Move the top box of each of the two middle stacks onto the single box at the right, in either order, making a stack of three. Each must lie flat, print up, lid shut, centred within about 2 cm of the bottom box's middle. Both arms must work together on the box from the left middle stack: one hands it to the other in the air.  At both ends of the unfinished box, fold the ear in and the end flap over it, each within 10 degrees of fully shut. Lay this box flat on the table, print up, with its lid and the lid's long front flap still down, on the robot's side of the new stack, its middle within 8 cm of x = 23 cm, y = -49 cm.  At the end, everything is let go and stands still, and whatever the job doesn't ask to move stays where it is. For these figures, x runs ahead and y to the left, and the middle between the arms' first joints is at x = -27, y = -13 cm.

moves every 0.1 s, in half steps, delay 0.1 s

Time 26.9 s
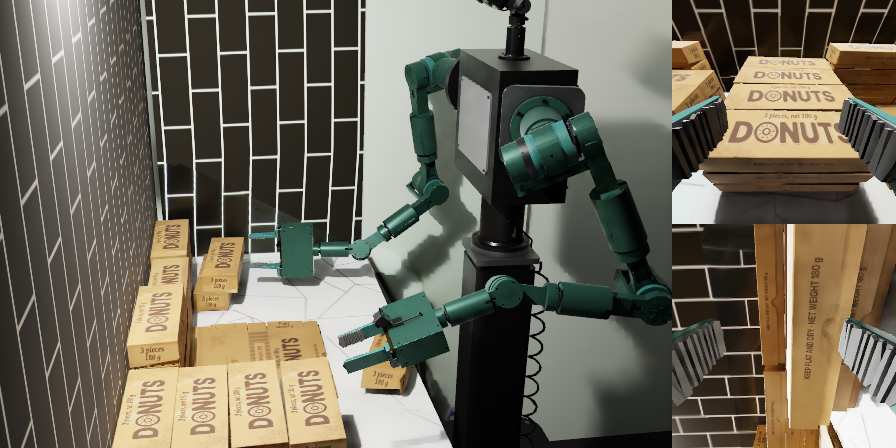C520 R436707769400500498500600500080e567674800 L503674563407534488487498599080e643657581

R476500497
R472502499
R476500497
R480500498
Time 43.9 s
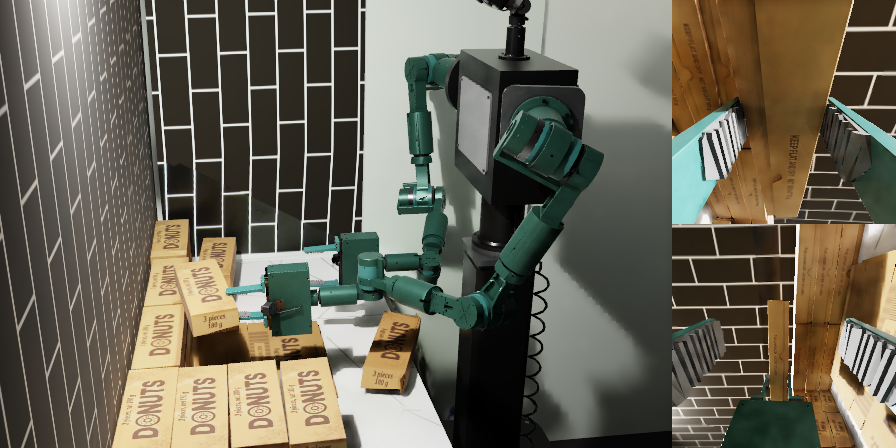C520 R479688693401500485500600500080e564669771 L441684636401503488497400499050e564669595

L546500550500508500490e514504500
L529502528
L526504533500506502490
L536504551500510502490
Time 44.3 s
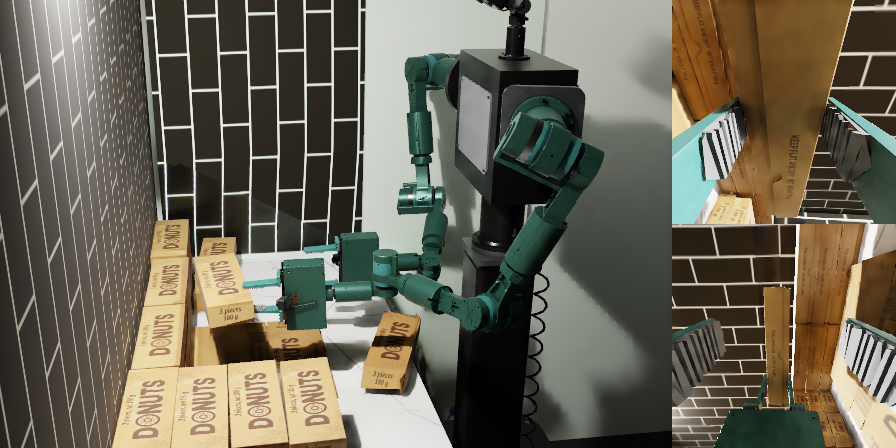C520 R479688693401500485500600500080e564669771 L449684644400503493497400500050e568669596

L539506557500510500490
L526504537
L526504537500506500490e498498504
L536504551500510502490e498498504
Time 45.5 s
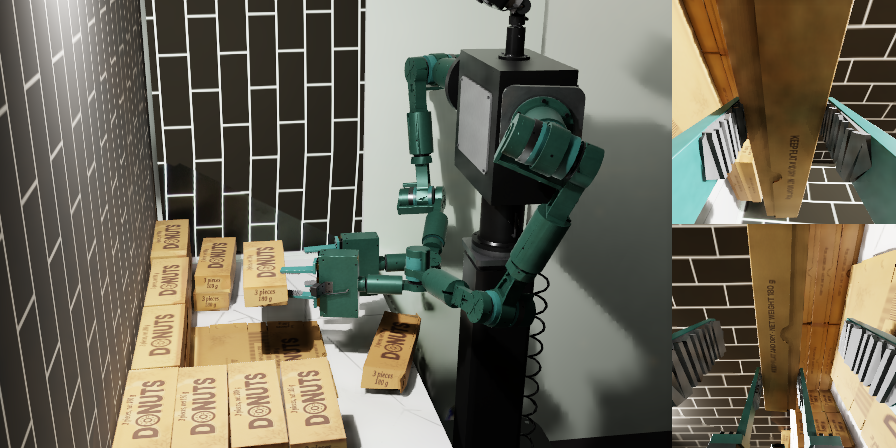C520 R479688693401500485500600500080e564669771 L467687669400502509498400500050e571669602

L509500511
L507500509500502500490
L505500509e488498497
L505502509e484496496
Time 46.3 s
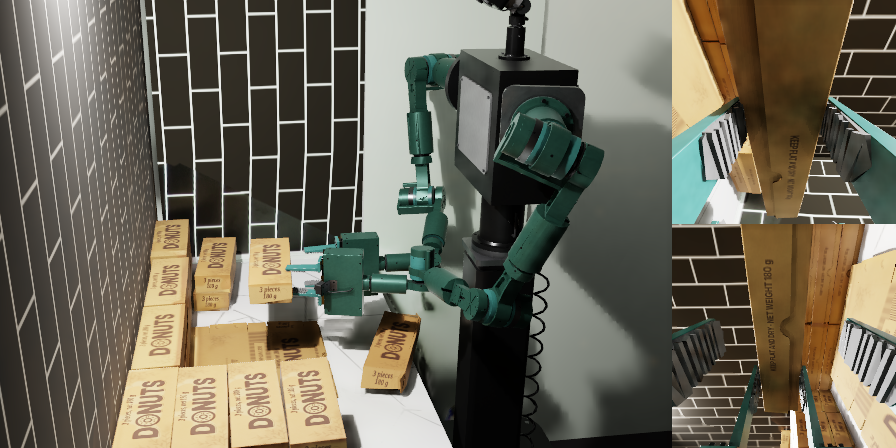C520 R479688693401500485500600500080e564669771 L470687673401501511499400499050e570668602

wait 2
R492500501
R484498500
R482498498
R484500498
R486500500
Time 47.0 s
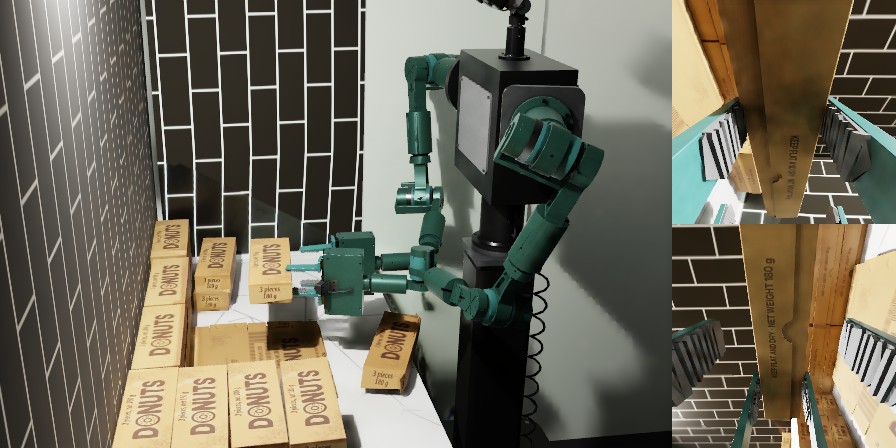C520 R477687693401500486500600500080e562669770 L470687673401501511499400499050e570668602

R488500501
R490500499
R490500499
R490500499e480498502
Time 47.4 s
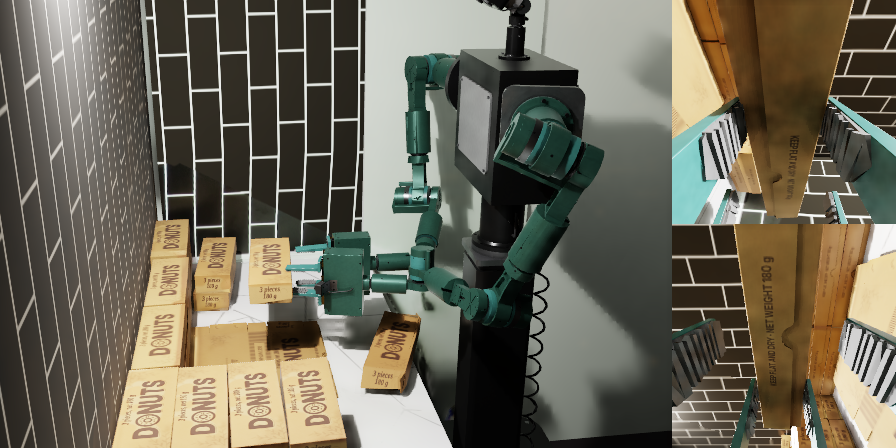C520 R474687693401499486499600500080e561669770 L470687673401501511499400499050e570668602

R492500499e480498502
R492498499
R492498501
R494500501
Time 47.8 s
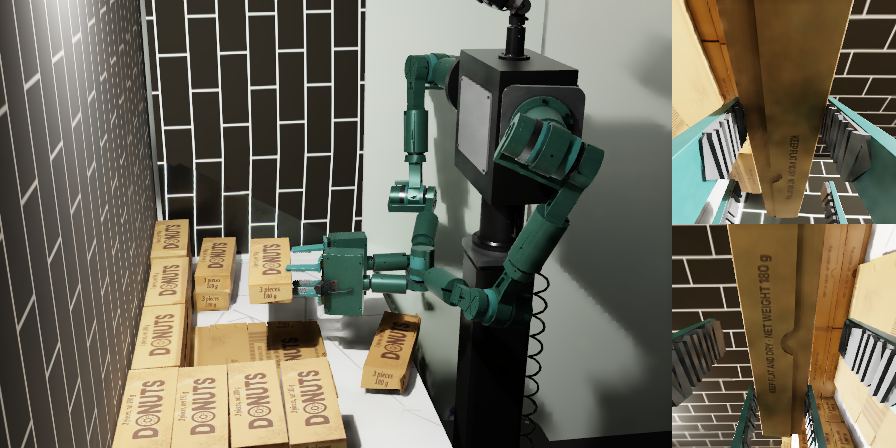C520 R472687693401500486500600500080e557668770 L470687673401501511499400499050e570668602

R494500499
R494500499
R496500500
R496500500
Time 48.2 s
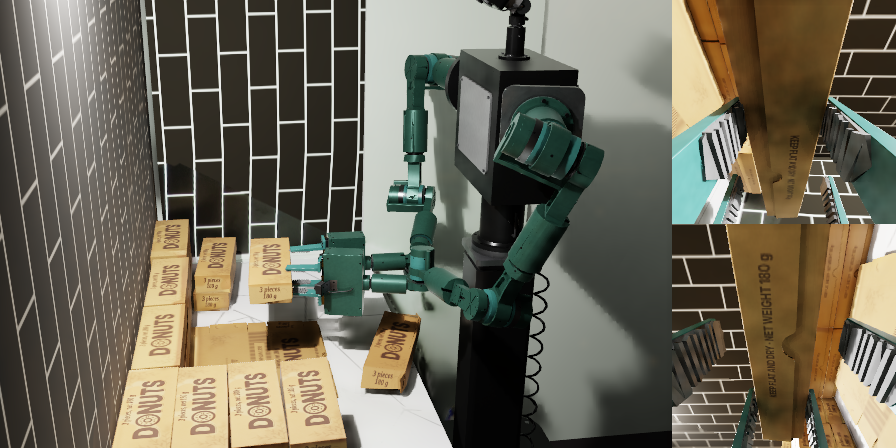C520 R471687692401499486499600500080e556668770 L470687673401501511499400499050e570668602

R494500499
R494500499e484498502
R496500500e484498502
R496498500
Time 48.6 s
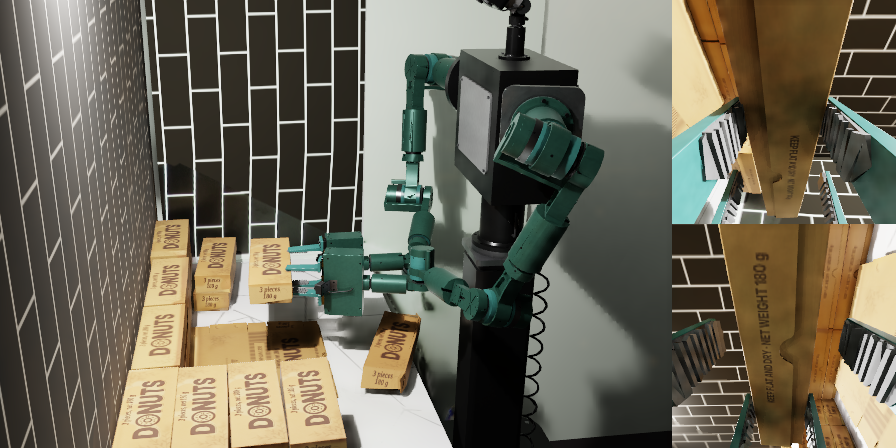C520 R469687692401500486500600500080e555668770 L470687673401501511499400499050e570668602

R496500500
R494500499
R494500501
hold
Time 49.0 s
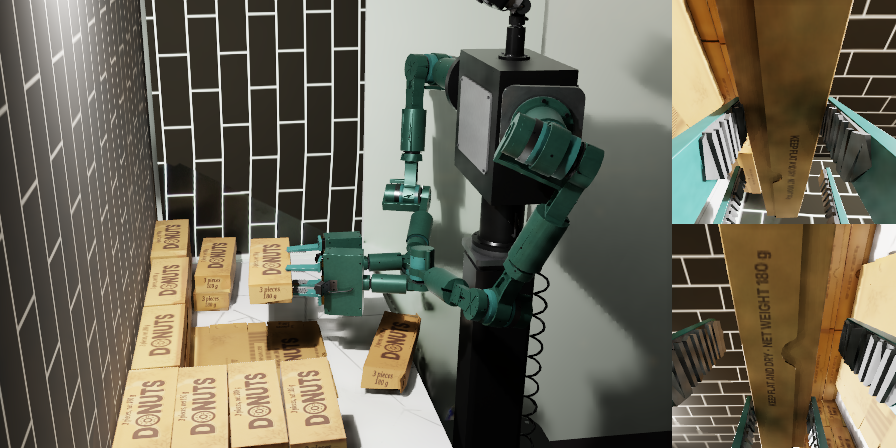C520 R469687692401500486500600500080e554668769 L470687673401501511499400499050e570668602

R500500500502500498460
R500500500500500498460
R500500500500500500469
R500500500500500500480
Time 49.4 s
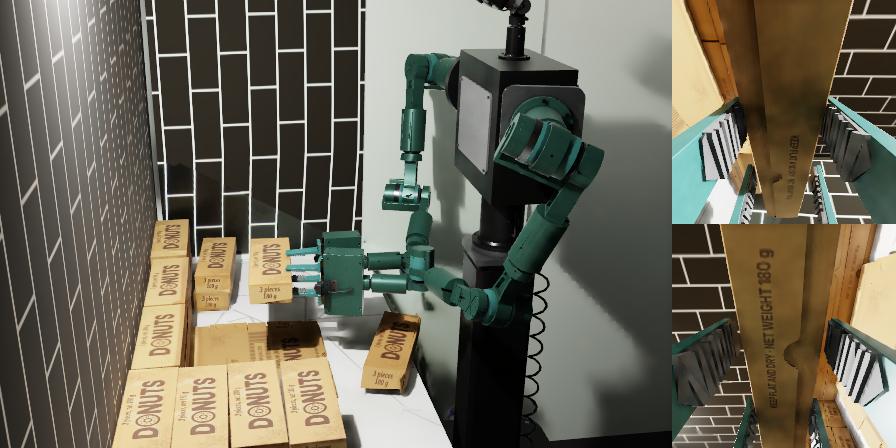C520 R468687692401500486500600500055e553668770 L470687673401501511499400500050e570668602

R500500500500500500490
R500500500500500500490
R500500500500500500490
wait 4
L500500500500500500531
L500500500500500500531
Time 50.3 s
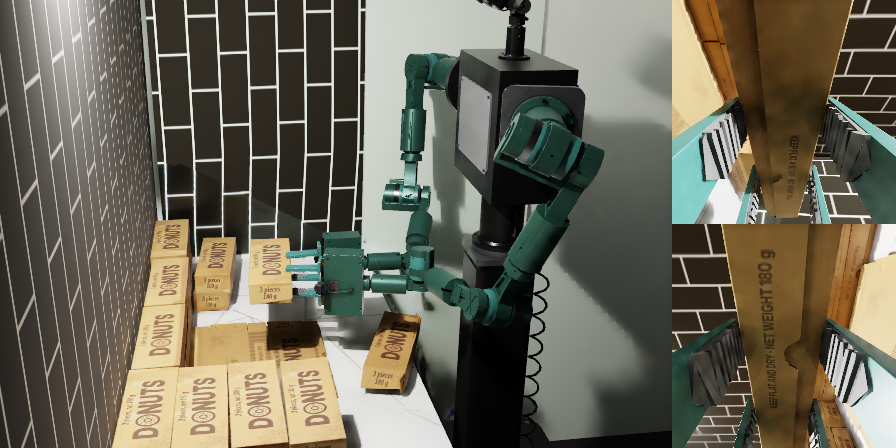C520 R468687692401500486500600500050e553668770 L470687673401501511499400500053e570668602

L500500500498500500523
L500500500498500500511
hold
hold
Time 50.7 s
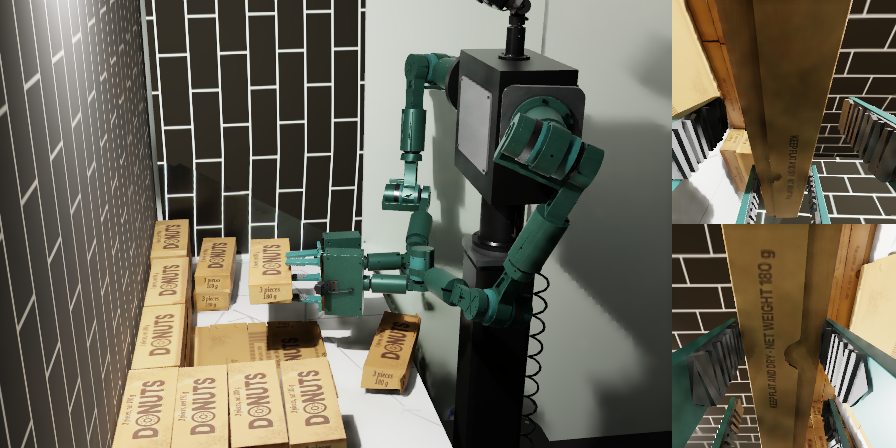C520 R468687692401500486500600500050e553668770 L470687673401501511499400500080e570669602

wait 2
L529500493
L554500486
L556502489
L531504492
L516502484
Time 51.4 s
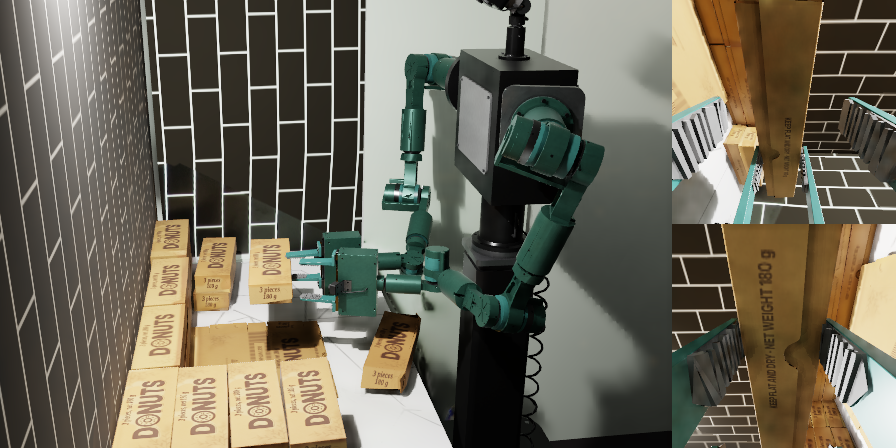C520 R468687692401500486500600500050e553668770 L478686672401501511499400500080e575670599

L511500473
L509500473e496504469
L509502479e493502475
L506500483
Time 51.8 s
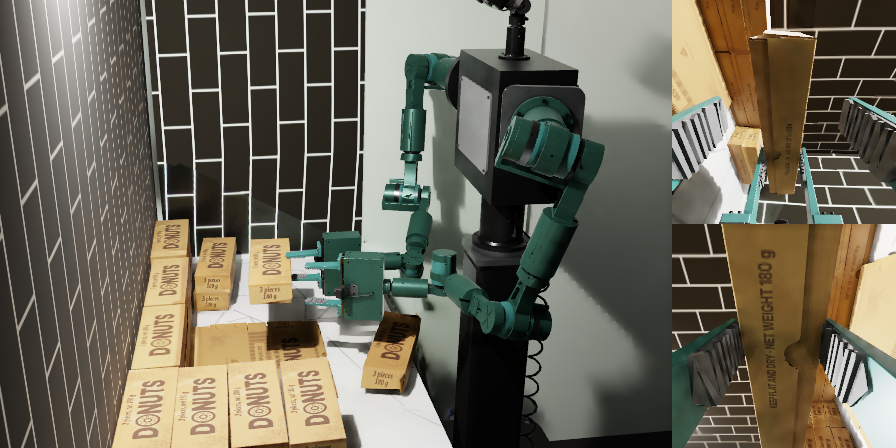C520 R468687692401500486500600500050e553668770 L481687667401501511499400500080e577671594

L506500487
L503500488
L503500490
L503500490
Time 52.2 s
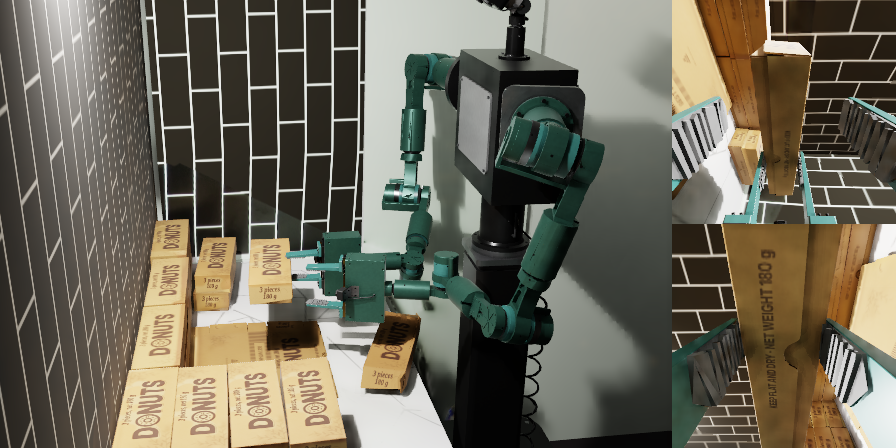C520 R468687692401500486500600500050e553668770 L482686664401501511499400500080e577672590

L505500491
L505500491
L503500494
L500500500
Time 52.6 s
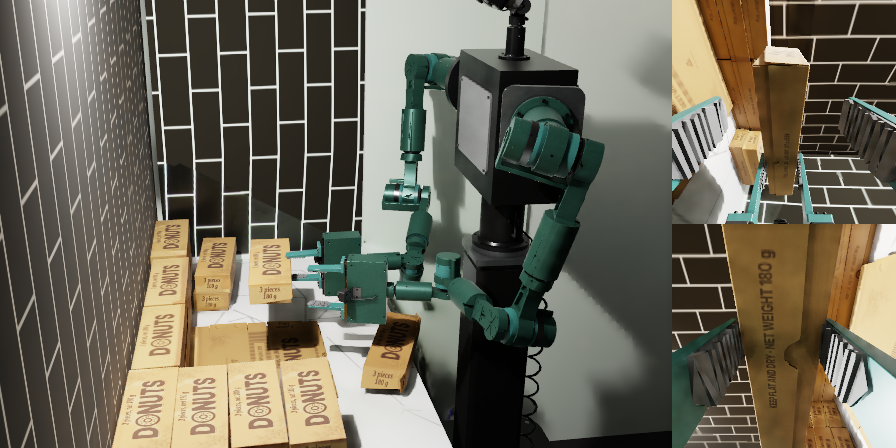C520 R468687692401500486500600500050e553668770 L483686662401501511499400500080e578672589

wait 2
R496498501e502502502
R487498510494500499490e507504509
R473498523486500500490e512508518
R461498538481498504490e517512526
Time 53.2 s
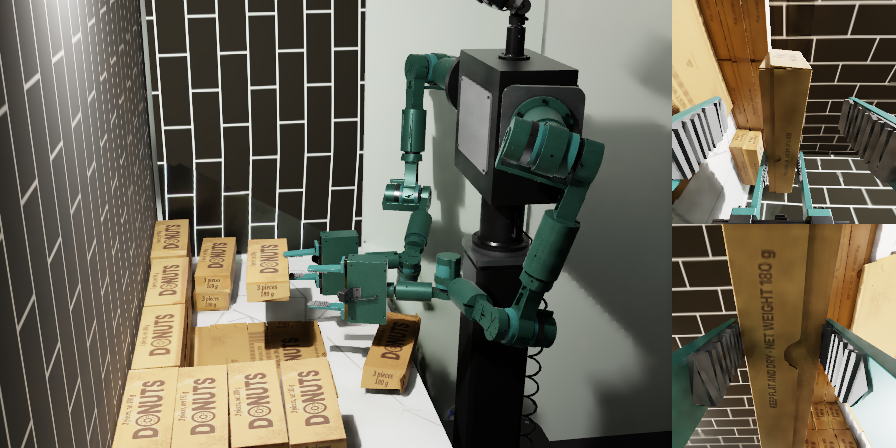C520 R466687694401500486500600497050e554669771 L483686662401501511499400500080e578672588

R451498554483498504490e522514535
R443502570485500504490e525514539
R437506585489500507490e527514542
R437512603495498505490e528514548
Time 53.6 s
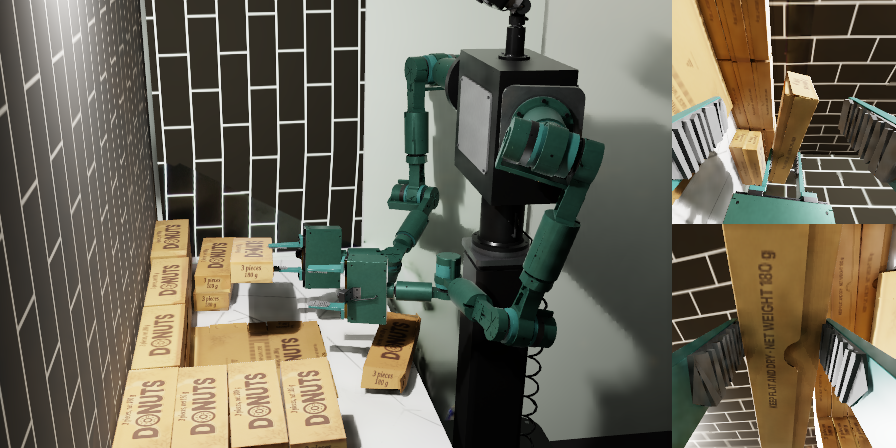C520 R454686706401494485497598483050e559671778 L483686662401501511499400500080e578672588

R439520617503498504490e530512554
R444526628510500501490e528510552
R449530637514502498490e526508550
R457534640519504496490e525504545
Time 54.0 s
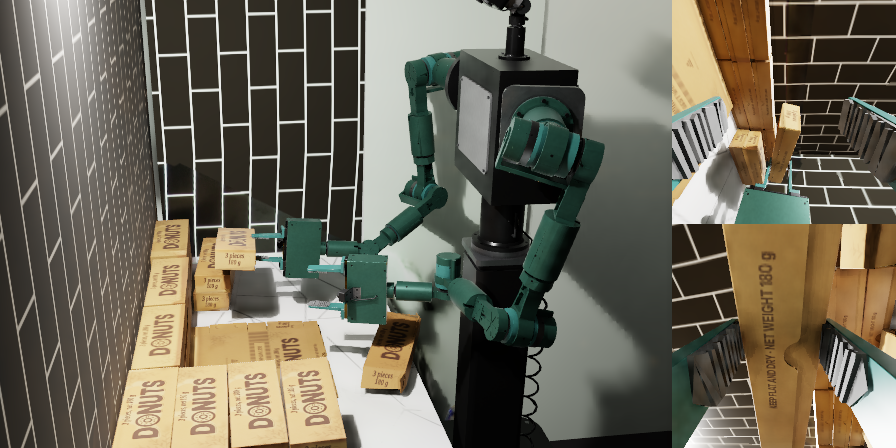C520 R441689732402492484494599485050e565673789 L483686662401501511499400500080e578672588

R465534635521506494490e519502541
R475530618519508494490e516502534
R485522589513506496490e511500526
R491512555508504497490e506500515
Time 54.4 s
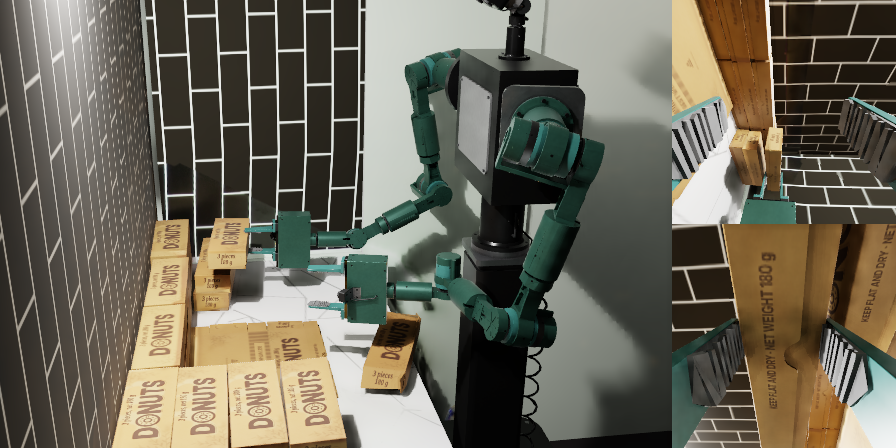C520 R435696758401497488498600497050e569674797 L483686662401501511499400500080e578672588

R498504520e503500506
hold
hold
hold
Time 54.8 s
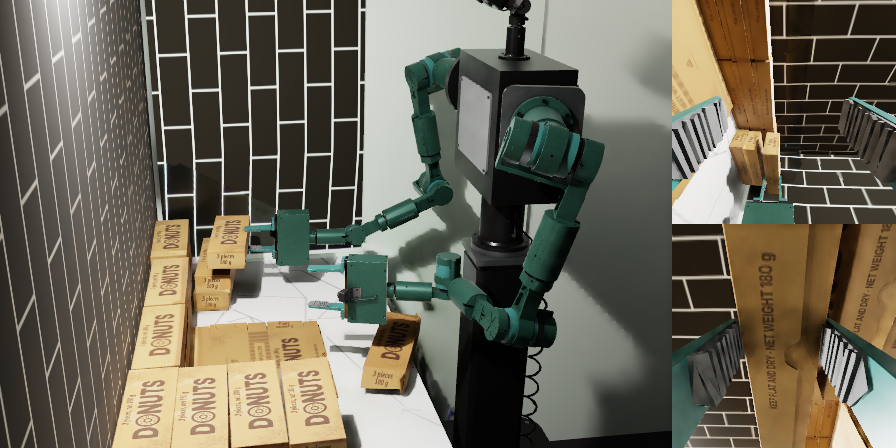C520 R434697763401499489499600500050e570674799 L483686662401501511499400500080e578672588

hold
R493506507 L512504501500504500500
R484512516 L522506503500508500500
R482516518 L526506501500510498500
R484514516 L528506501498510498500
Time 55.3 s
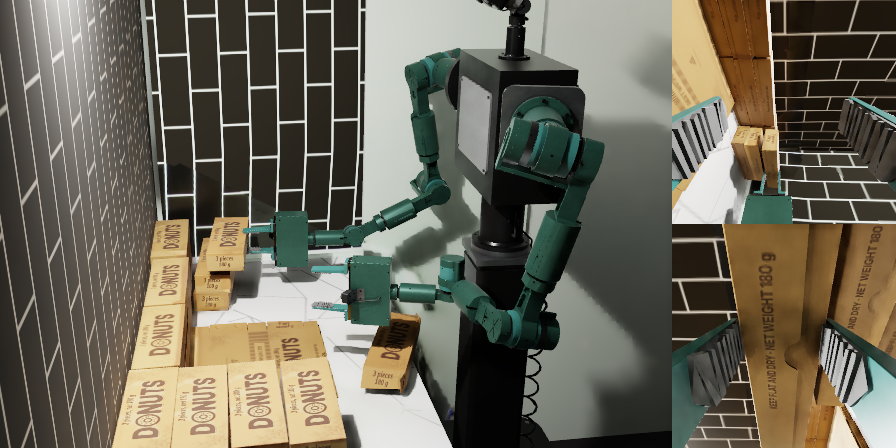C520 R432699765401499489499600501050e568674801 L486687662401501515499400500080e579672586

R484512516 L528508503498508498500
R484514516 L526508503498508498500
R482514516 L526506503498510498500
R482514516 L526506503500510498500
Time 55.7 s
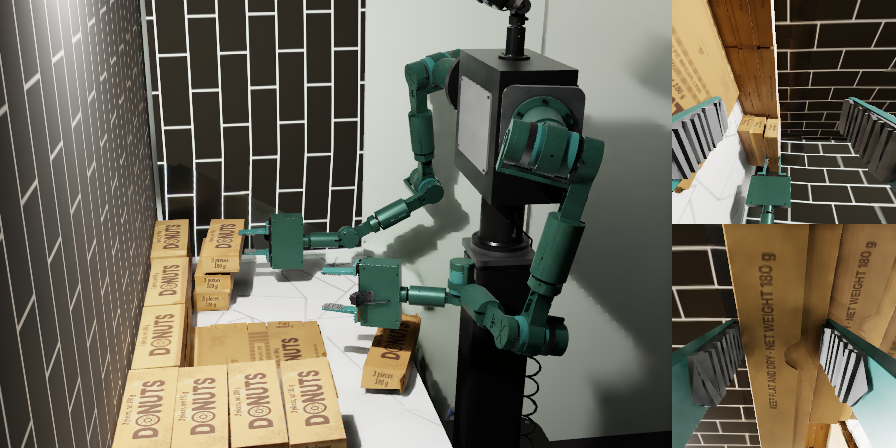C520 R429702769401499489499600501050e564674803 L491688663402503521497400501080e581672581

R491508509500500500531 L528508503500508498500
R498500502498500500531 L528508503498508500500
R500498500498500500521 L526506505498510500500
R500500500500500500510 L526506505498510498500
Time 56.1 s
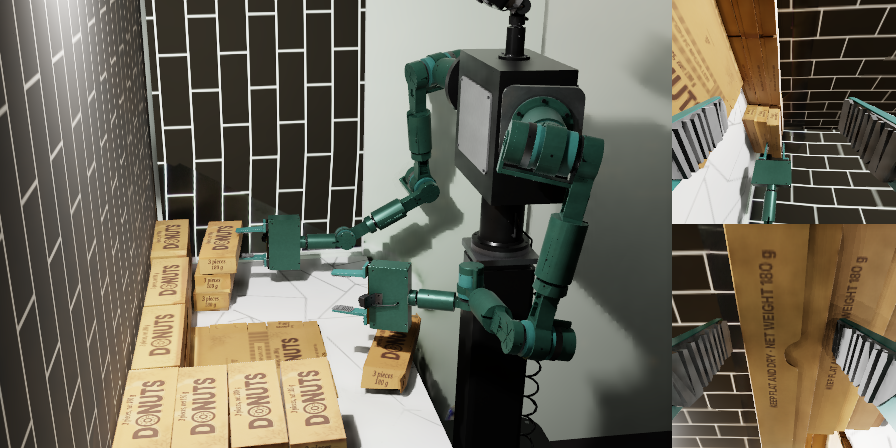C520 R427703770401499489499600500070e561674804 L496689664404504527497400502080e583672577

L528508505498510498500
L528508505500510498500
L528506505500508498500
L524506505498508498500
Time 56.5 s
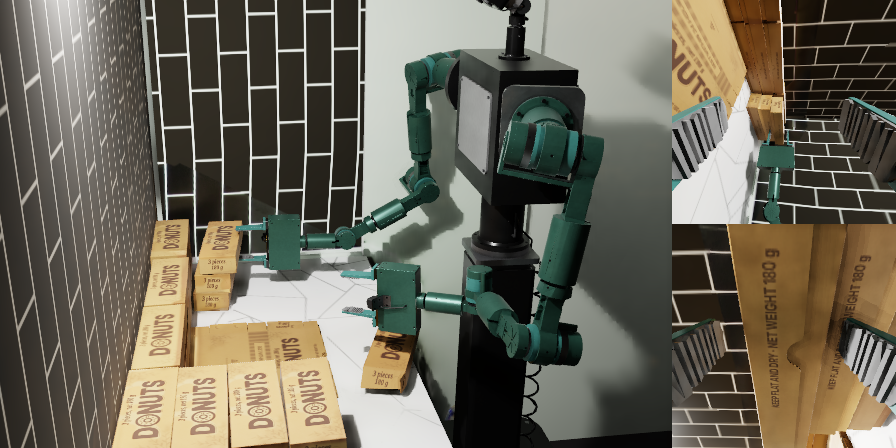C520 R427703770401499489499600500080e561674804 L503691665406505535496400503080e585672572

L523506507498508498500
L525506507498508498500
L525508509498510498500
L525508509500510500500
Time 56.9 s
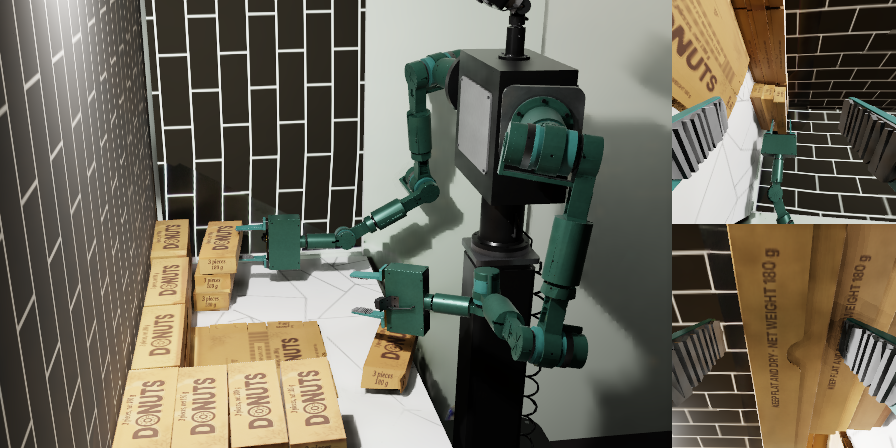C520 R427703770401499489499600500080e561674804 L507692667409507540495400504080e586671569

L525508509500510500500
L525508509498510498500
L525508509498508498500
L523506509500508498500
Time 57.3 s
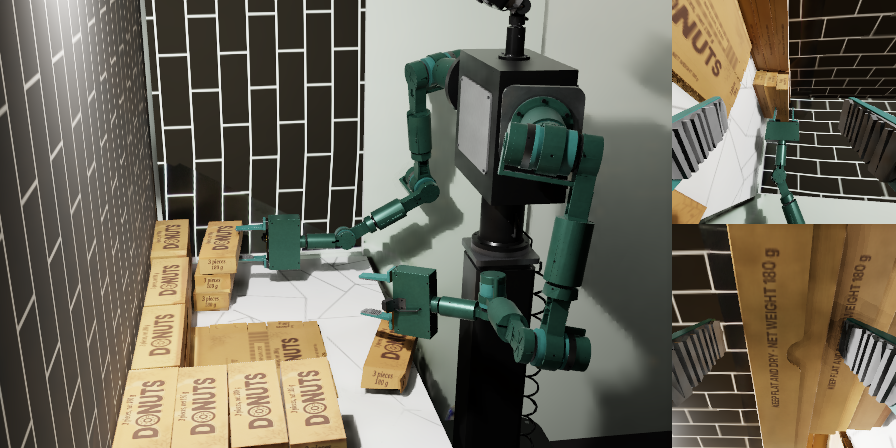C520 R427703770401499489499600500080e561674804 L514694669412508547494400506080e586671566

L523506511500508498500
L525508511498508498500
L525508511498510498500
L525508511498510500500
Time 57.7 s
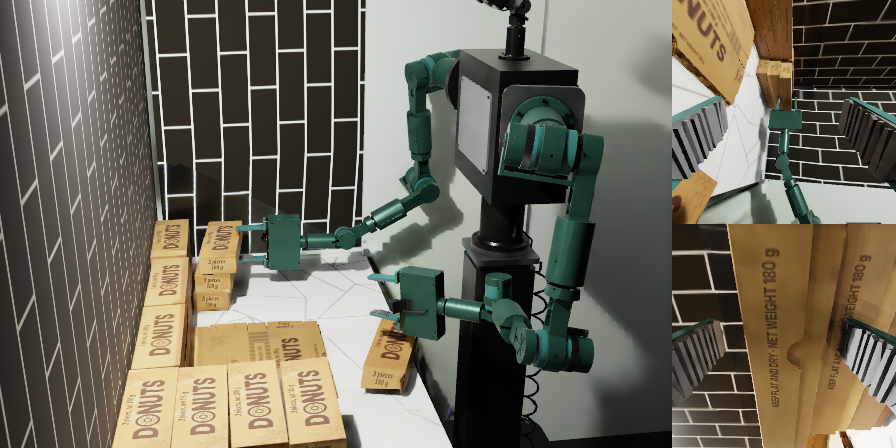C520 R427703770401499489499600500080e561674804 L519695671416510553493400507080e587670564

L525508511498510500500
L523506513500510498500
L525506513500508498500e511500495
L523508511498508498500e511500495
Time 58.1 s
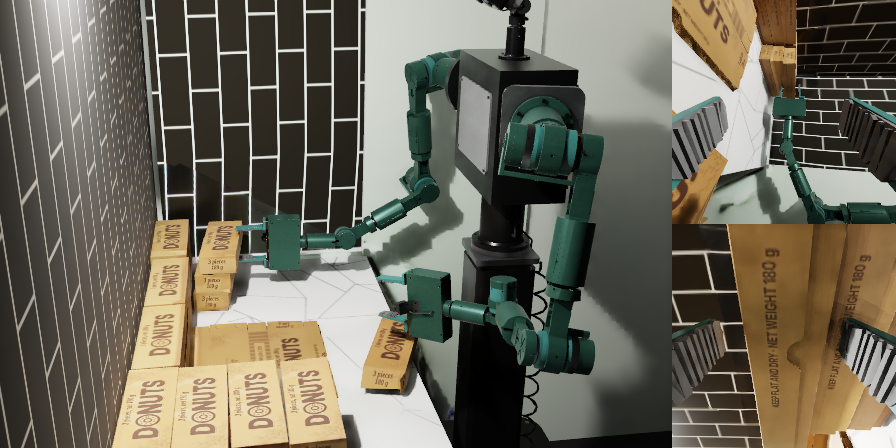C520 R427703770401499489499600500080e561674804 L524697674420511559493401508080e587670562

R506500501 L525508511498508498500
R514500502 L525508513500508498500
R516500502 L525508513500510498500
R516502502 L523506511498510498500
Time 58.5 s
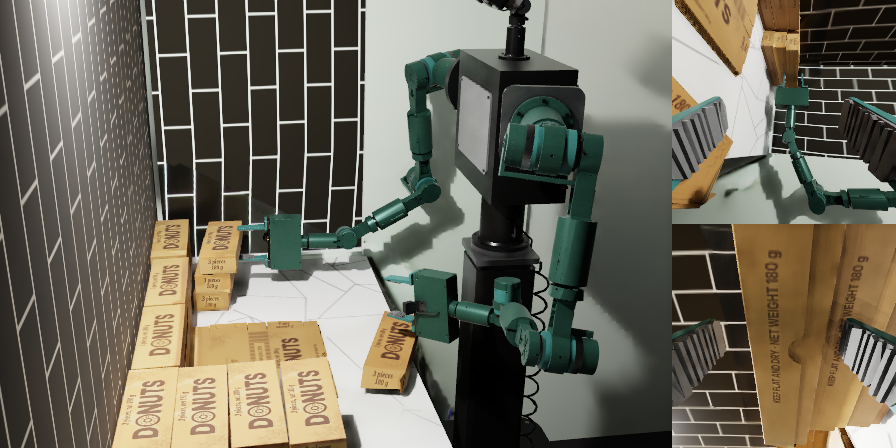C520 R428703770401498488498600500080e562674805 L529699677424512564492401510080e588670561

R516500502 L523508511498510498500
R516500500 L525508513500508500500
R516502500 L525508511500508500500
R516502502 L525508511498510498500
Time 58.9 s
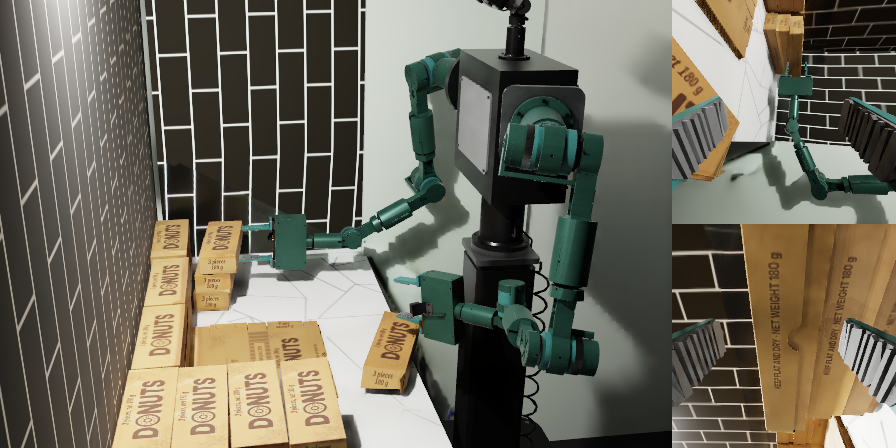C520 R432703770401498488498600500080e566674805 L535700679429514569491401511080e588669560

R512500501 L525506513498510498500
R508498501 L523506511498508498500
R506498501 L525508511498508498500
R506498501 L525508513500510498500
